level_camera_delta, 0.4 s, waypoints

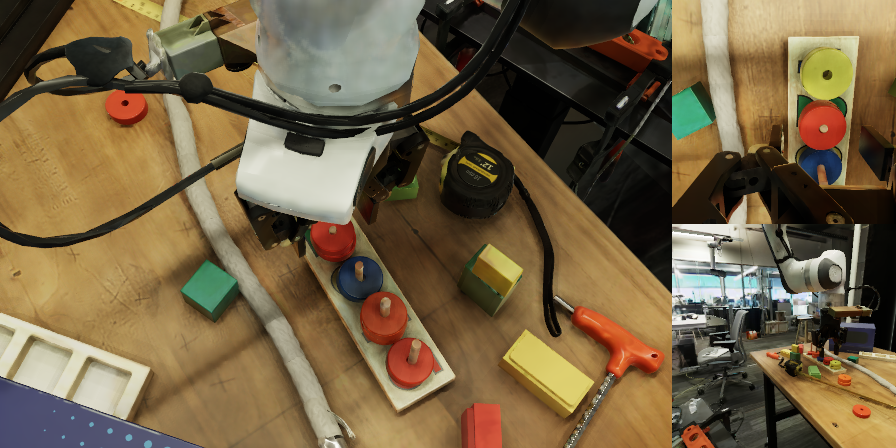R 6 511 267, -1 100 2, 88 0 48, 56. Camera 560, 2 88 47, 100 -2 0

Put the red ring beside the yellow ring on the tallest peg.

R502511504498498498499
